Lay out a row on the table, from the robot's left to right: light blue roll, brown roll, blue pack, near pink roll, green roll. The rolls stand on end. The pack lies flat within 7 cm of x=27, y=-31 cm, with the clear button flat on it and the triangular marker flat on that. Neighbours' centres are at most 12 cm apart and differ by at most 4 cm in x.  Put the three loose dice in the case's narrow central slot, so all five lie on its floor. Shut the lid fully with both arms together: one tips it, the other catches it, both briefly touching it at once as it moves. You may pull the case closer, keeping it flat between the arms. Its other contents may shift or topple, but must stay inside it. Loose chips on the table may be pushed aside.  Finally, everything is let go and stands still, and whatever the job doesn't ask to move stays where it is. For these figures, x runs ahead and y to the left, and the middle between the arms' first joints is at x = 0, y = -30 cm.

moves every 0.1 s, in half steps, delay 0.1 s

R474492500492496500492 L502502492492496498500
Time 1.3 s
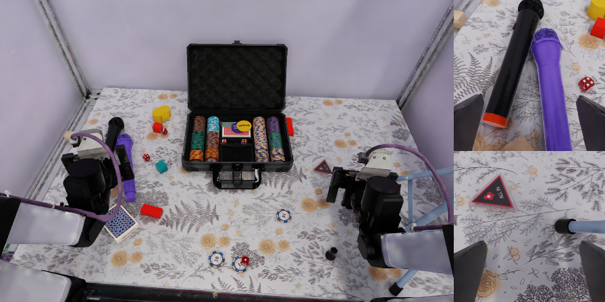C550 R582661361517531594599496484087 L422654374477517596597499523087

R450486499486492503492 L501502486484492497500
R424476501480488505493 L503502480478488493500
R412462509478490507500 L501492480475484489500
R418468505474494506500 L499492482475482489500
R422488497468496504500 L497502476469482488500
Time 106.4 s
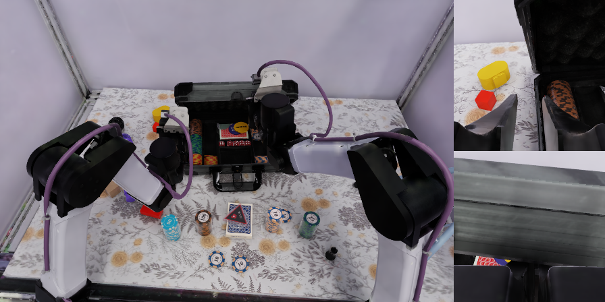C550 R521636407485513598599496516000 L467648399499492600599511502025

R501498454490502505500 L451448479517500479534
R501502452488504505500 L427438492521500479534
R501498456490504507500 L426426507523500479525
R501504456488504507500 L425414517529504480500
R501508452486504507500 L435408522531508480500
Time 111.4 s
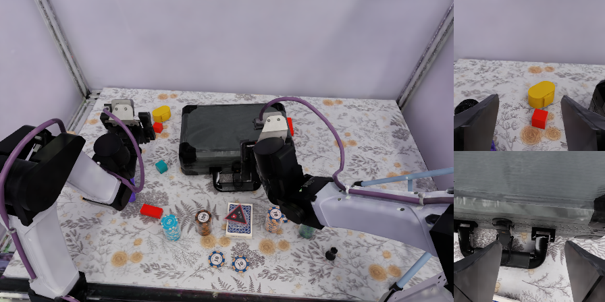C550 R521644368487536592599499514060 L441636401498481598600501503058

hold
R500504500
hold
hold
hold
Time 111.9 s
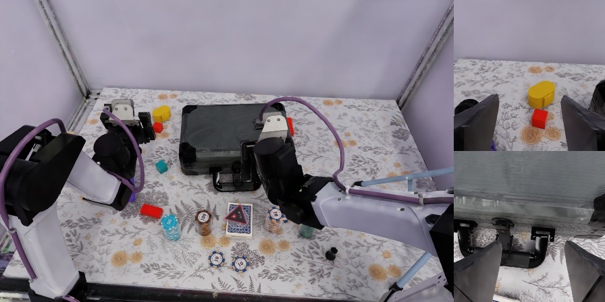C550 R521644368487536592599499514060 L441636401498481598600501503058

hold
hold
hold
hold
hold
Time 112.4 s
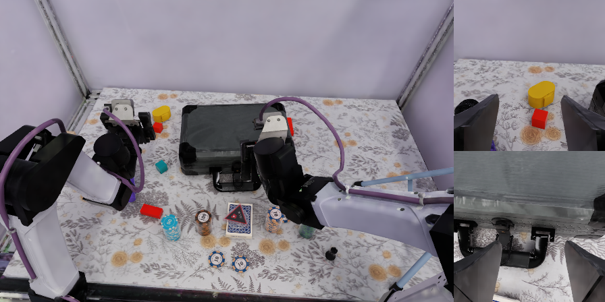C550 R521644368487536592599499514060 L441636401498481598600501503058

hold
hold
hold
hold
hold
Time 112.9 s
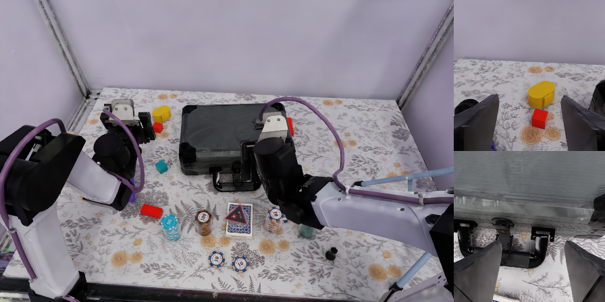C550 R521644368487536592599499514060 L441636401498481598600501503058

done
